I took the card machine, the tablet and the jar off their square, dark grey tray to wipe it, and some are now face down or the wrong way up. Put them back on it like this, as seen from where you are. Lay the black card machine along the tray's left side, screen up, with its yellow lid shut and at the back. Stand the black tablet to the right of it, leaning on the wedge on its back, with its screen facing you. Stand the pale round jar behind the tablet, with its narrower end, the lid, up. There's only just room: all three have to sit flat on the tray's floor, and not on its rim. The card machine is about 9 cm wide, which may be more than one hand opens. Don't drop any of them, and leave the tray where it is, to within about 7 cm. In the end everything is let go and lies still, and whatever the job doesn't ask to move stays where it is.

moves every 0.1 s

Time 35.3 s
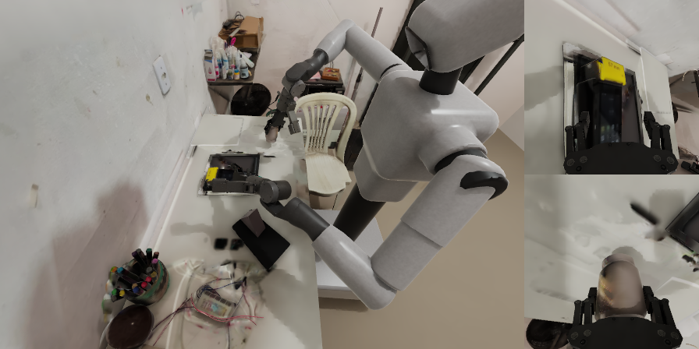C549 R513661455474596510416482449060e587570497 L470656382437548561508426567072e567632283

R492501505484509498490
R492501505484509498490
R491501504484509498490
R492502504484509498490
R493502505484509498490
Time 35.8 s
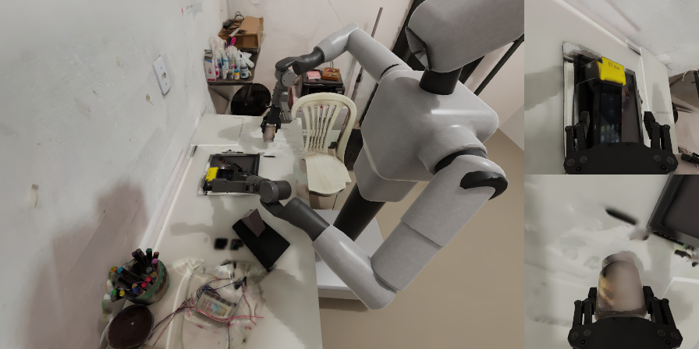C549 R510662456478596485409474469060e592573499 L470656382437548561508426567072e567632283

R493502505483509498490
R492502504483509498490
R492502505484509497490
R493502505484509497490
R492502505484509498490
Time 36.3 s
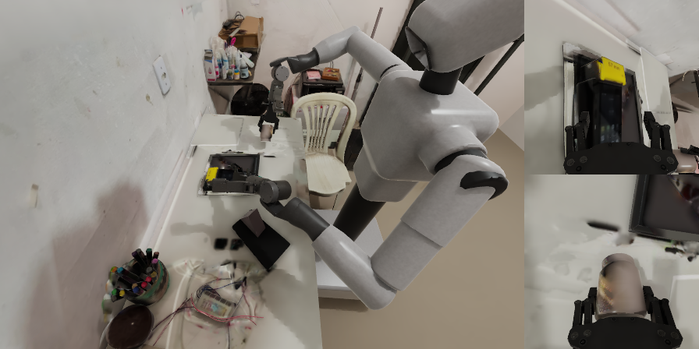C549 R507663457479589460404473491060e594576500 L470656382437548561508426567072e567632283

R493502505484509498490
R493503505484509497490
R493503505484509497490
R493503504484509498490
R496502504491506499490
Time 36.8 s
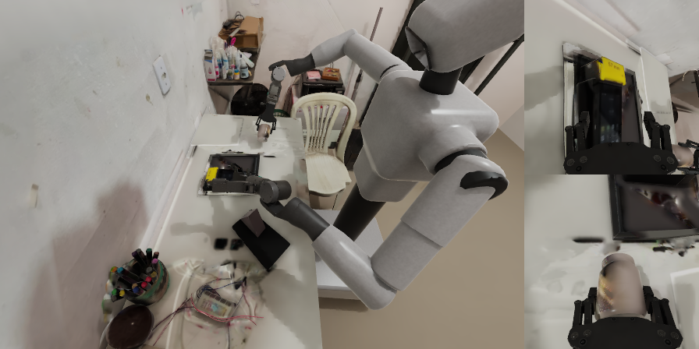C549 R504664459475576440403478512060e592579500 L470656382437548561508426567072e567632283

R496502503492505498490
R494500500489505498490
R495502503490505498490
R496502503491505499490
R496501502491505499490
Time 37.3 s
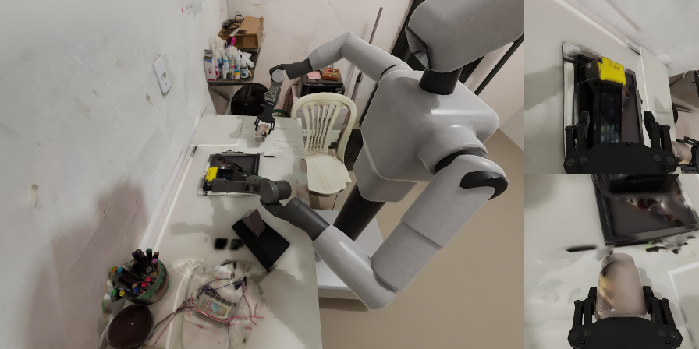C549 R502664459471566430404484524060e589581499 L470656382437548561508426567072e567632283

R497501502491504499490
R497501501492504499490
R496501501493504499490
R496500501493503499490
R496500501493503499490
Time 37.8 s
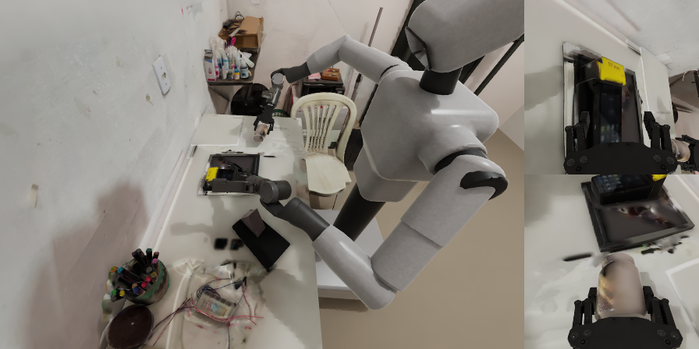C549 R501665460468556424406490532060e587584498 L470656382437548561508426567072e567632283

R497501501493504499490
R497501501494503499490
R497501501494503499490
R496500501493504499490
R497500501492504499490
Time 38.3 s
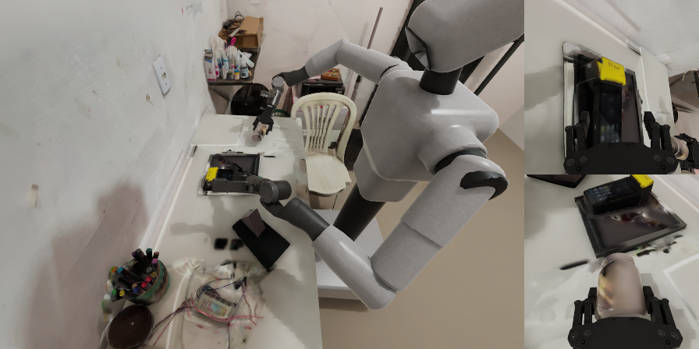C549 R499665460464547420408497539060e585588497 L470656382437548561508426567072e567632283

R497500501492504499490
R497501501494503500490
hold
hold
R499498499
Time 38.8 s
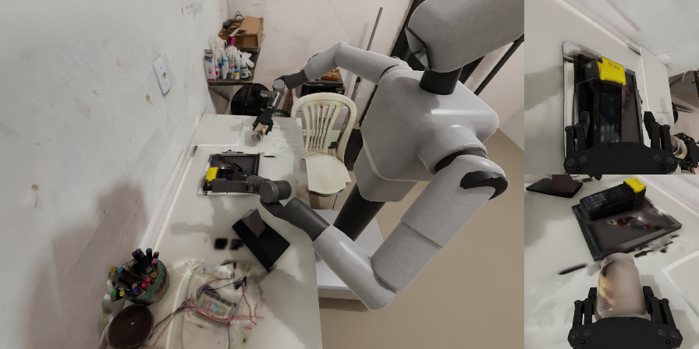C549 R499666461462542418409500542060e584590496 L470656382437548561508426567072e567632283

R499498499
R499498499
R499498500
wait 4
R500506500
R501512501
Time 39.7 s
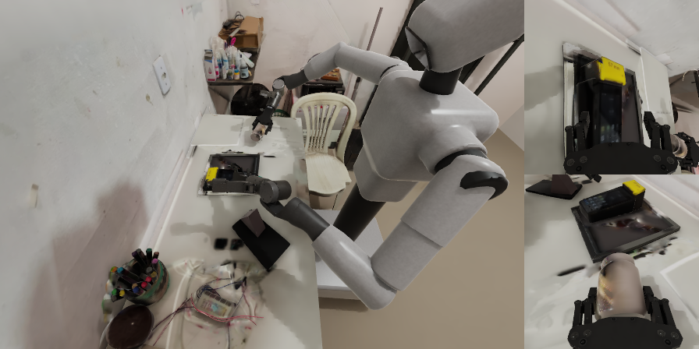C549 R498666461461542418409499542060e584591496 L470656382437548561508426567072e567632283

R502514501
R502512501
R500511501
R501512500
R501512500
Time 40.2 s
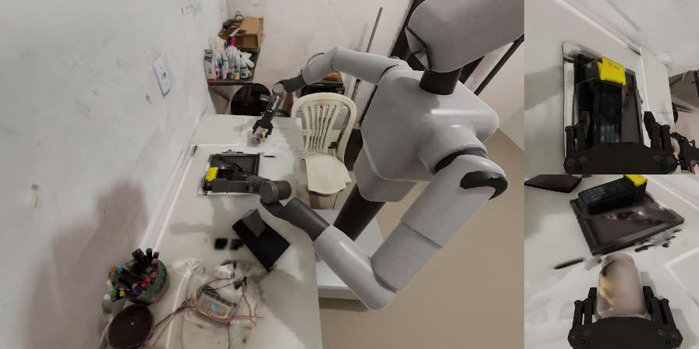C549 R499671461461542418409500542060e581594494 L470656382437548561508426567072e567632283

R501508501500500499514
R501504501500500499514
R500501501500500500512
R501502500
R502503500
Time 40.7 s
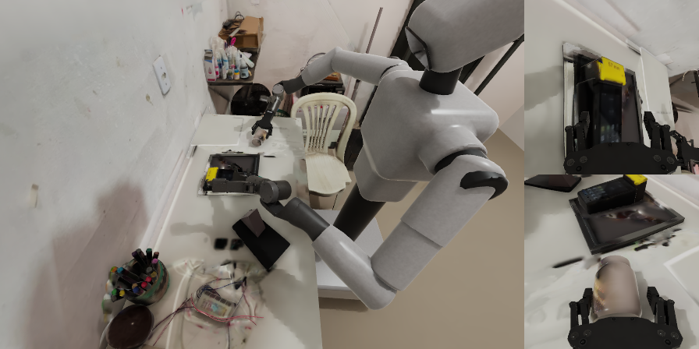C549 R498672461461541417409500542072e581594494 L470656382437548561508426567072e567632283

R502503500
R502503500
R503499505503500498500
R505496510507500496500
R503494508505500498500
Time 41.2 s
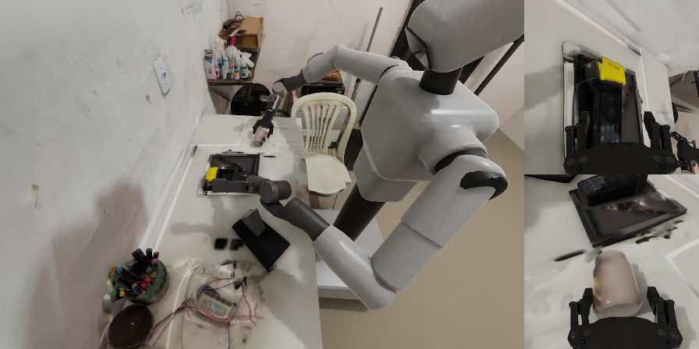C549 R500672463463547420409500542072e583591495 L470656382437548561508426567072e567632283

R501493502508500497500
R501496500514500493500
R499490499516500493500
R499490497516499494500
R499491497515499493500
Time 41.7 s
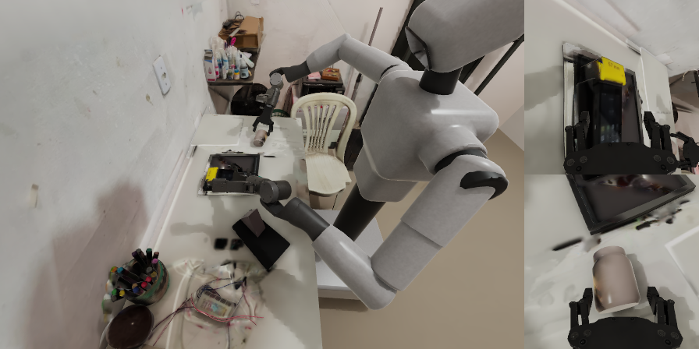C549 R500670464470570435410501543072e587582498 L470656382437548561508426567072e567632283

R498491496515499493500
R498491496516500493500
R498491494516499493500
R497492493516499493500
R497492493516499493500
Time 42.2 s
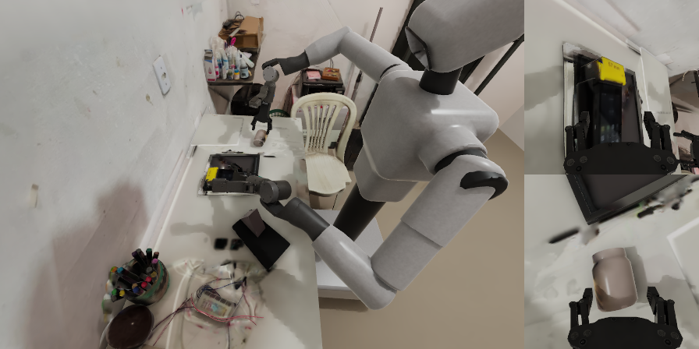C549 R499667463481589459410501543072e584575496 L470656382437548561508426567072e567632283

R498492493517499493500
R498492492517499493500
R497493491516499492500
R497494492516499492500
R497496494514499494500
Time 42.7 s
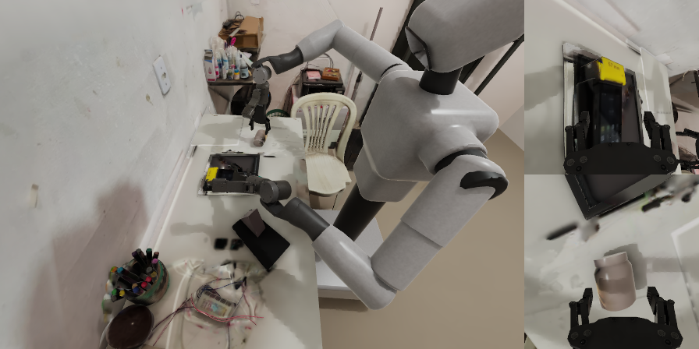C549 R498664459494599487409500542072e572569490 L470656382437548561508426567072e567632283

R497497495511500495500
R498498497509500496500
R498498497508500497500
R498498498507500497500
R498499498507500497500
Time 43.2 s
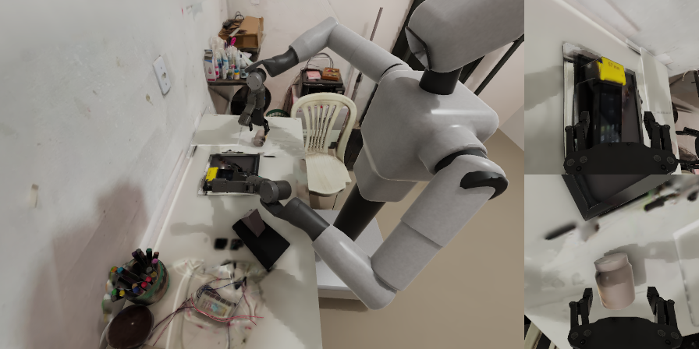C549 R497663457501600502409500542072e564566483 L470656382437548561508426567072e567632283

R498499499506500497500
R499499498505500497500
R499498499505500497500
R499498499506500498500
R499499500504500499500
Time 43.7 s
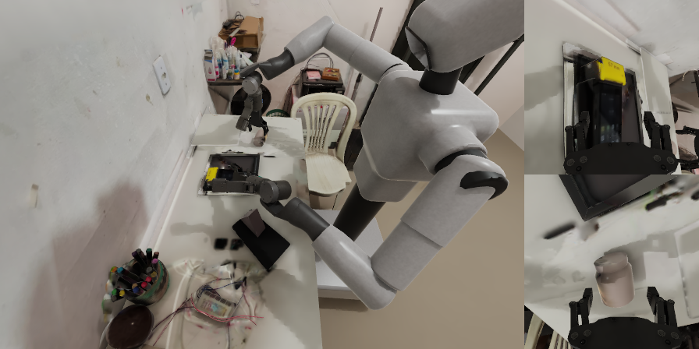C549 R497663456505599511409500542072e559564477 L470656382437548561508426567072e567632283

R499499500503500499500
R499499500504500498500
R499499499505500497500
R499499499505500498500
R499499500505501498500
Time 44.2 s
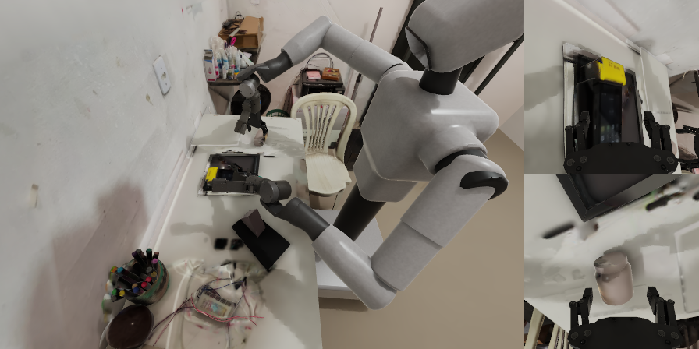C549 R496662455508598518409500542072e555563473 L470656382437548561508426567072e567632283

R499499499505501497500
R498499499506500498500
R499500500504500499500
hold
R501501502
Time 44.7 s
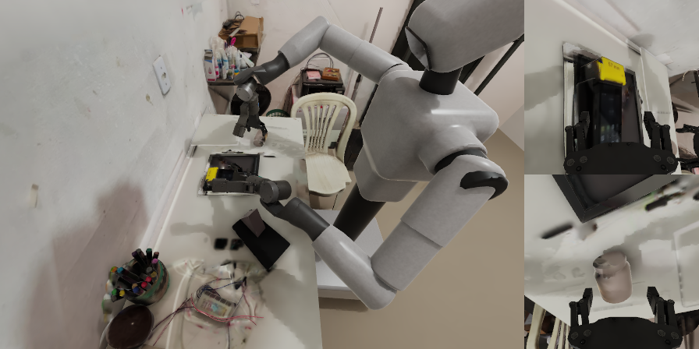C549 R496662454511597523409500542072e553562469 L470656382437548561508426567072e567632283

R501501501
R501500501
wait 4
R504504499500494500500
R507509497500488500500
R507508496499490500500
R504509499499496500500
R502512502
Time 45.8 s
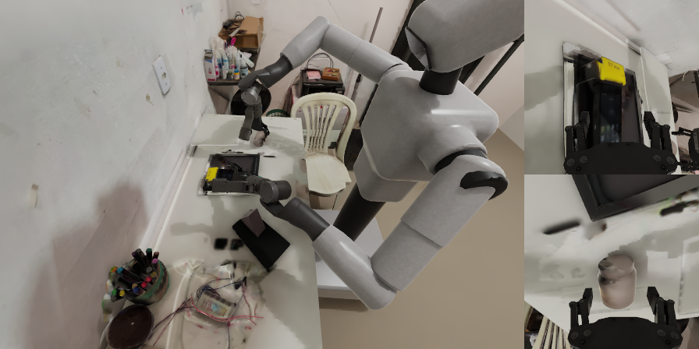C549 R498666454508597524405500532072e554563470 L470656382437548561508426567072e567632283

R502513502
R501513502
R500513502
R501512502
R501513502
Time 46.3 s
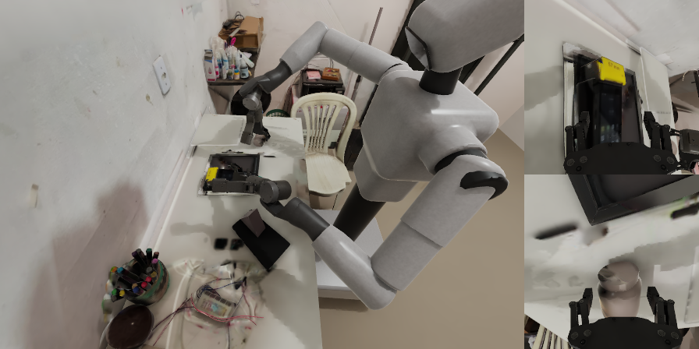C549 R499672456508597524405500532072e553567471 L470656382437548561508426567072e567632283

R500514502
R501513502
R500506500500499500460e501509503
R499502499500499500460e501507503
R499501497499500500460
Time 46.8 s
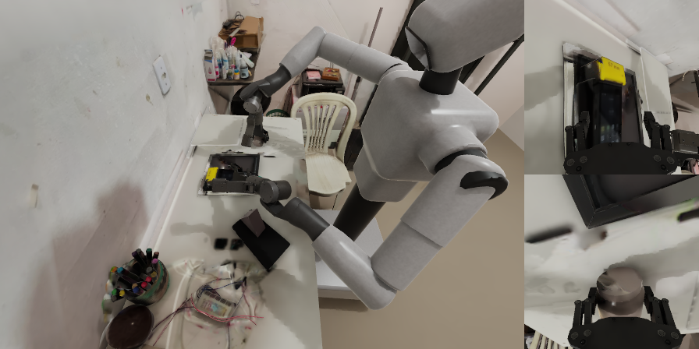C549 R499676457508597525405500531059e553570472 L470656382437548561508426567072e567632283

R500500498499500500460
R500500499499500500460
R500500499499500500460
R500494499
R500489499
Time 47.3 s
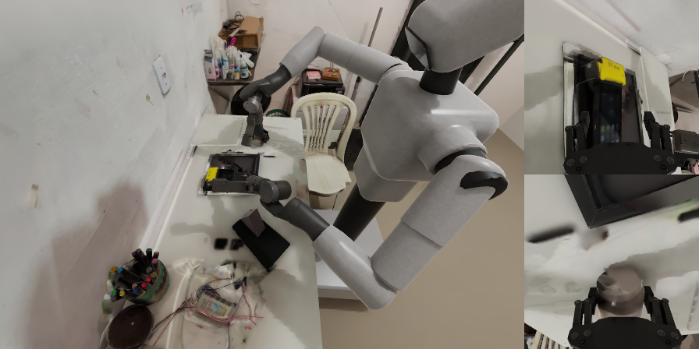C549 R499675456508597524405500531059e553570472 L470656382437548561508426567072e567632283

R499485499
R499484501
R499484502
R498485502
R499485502
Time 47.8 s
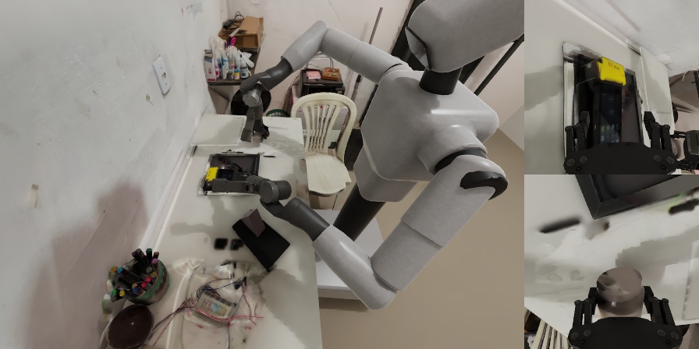C549 R499668456508597523405501531059e555566473 L470656382437548561508426567072e567632283

R499484502
R499484502
R499490502
R499496502
R499499502
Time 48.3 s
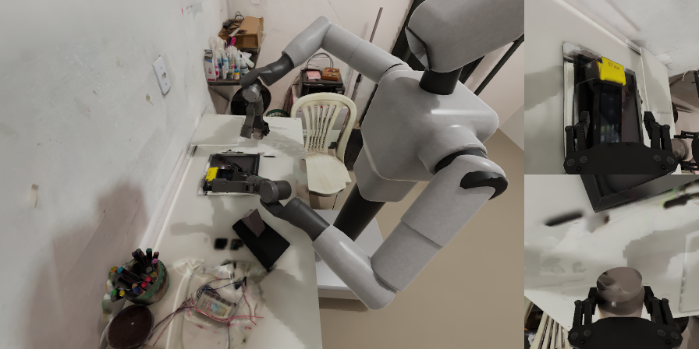C549 R499664456508597524405500531059e556563474 L470656382437548561508426567072e567632283

R499499501
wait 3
R495497497497501502490
R490496493493502505490
R488495490491503506490
R491497491492502504490
R491497489492501504490
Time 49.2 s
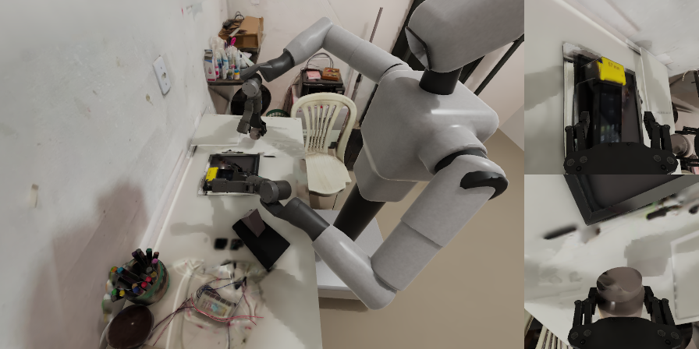C549 R495662453502599513406497535059e558565477 L470656382437548561508426567072e567632283

R489496489491502505490
R489495489490502506490
R491497491492502505490
R491497491492502504490
R490497488491502505490
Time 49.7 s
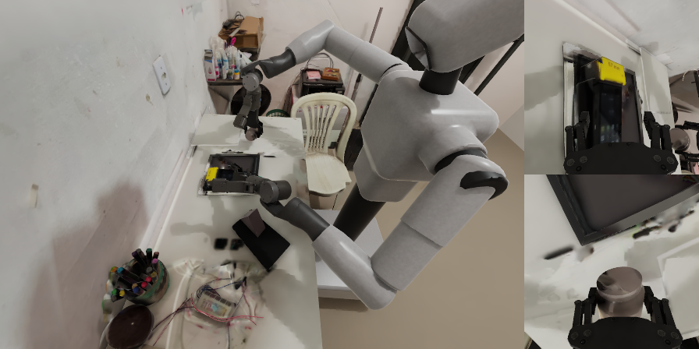C549 R490660449494600499408495539059e561567481 L470656382437548561508426567072e567632283

R488496489491502506490
R492497491493501504490
R492497490492501504490
R489496489491502506490
R488496489490503506490
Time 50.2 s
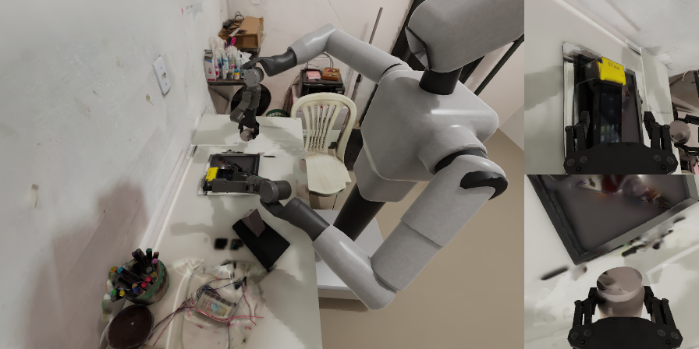C549 R485658444484598485410492543059e564571484 L470656382437548561508426567072e567632283

R491497490492502504490
R491498491492502504490
R489497490491502506490
R488497490490502506490
R491498491493502504490
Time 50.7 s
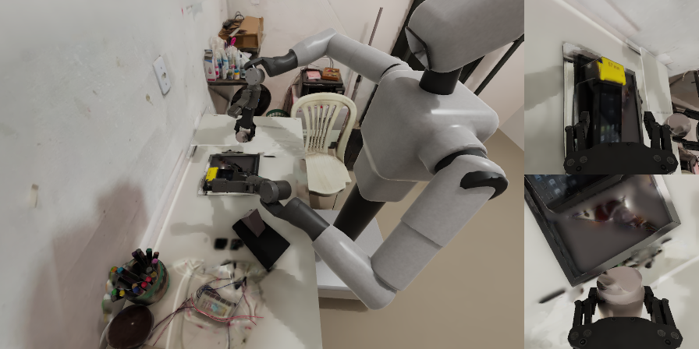C549 R480658440476593472412491547059e567575487 L470656382437548561508426567072e567632283

R491498492493502504490
R489497490491502506490
R488497490490503506490
R491498492492502504490
R491498492492501505490
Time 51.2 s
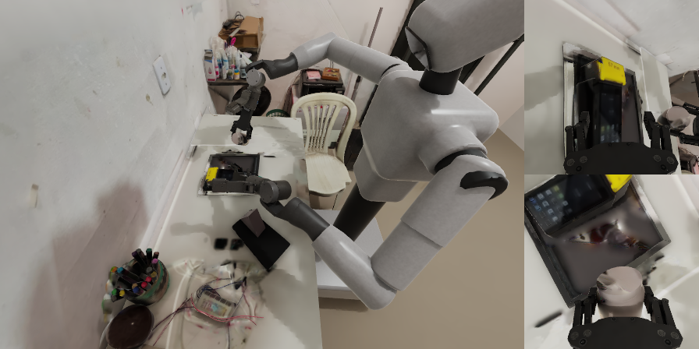C549 R475657435467586461415491551059e568579488 L470656382437548561508426567072e567632283

R489498491491502506490
R488498490491503506490
R491498492493502504490
R491498492492502504490
R488498491491502505490
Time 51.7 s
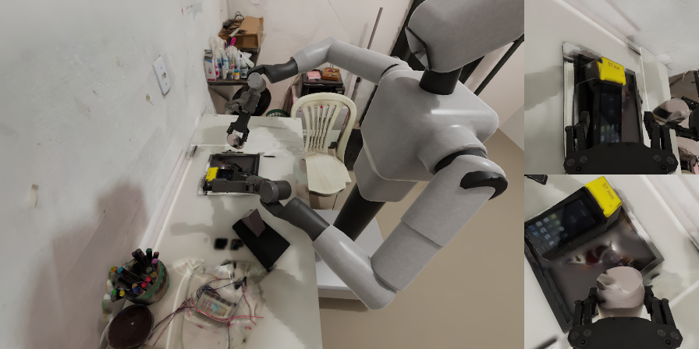C549 R470656431459577450417491555059e569583489 L470656382437548561508426567072e567632283

R488499490490503506490
R491498492493502505490
R492499492493502504490
R488498491491502505490
R487499490490503506490
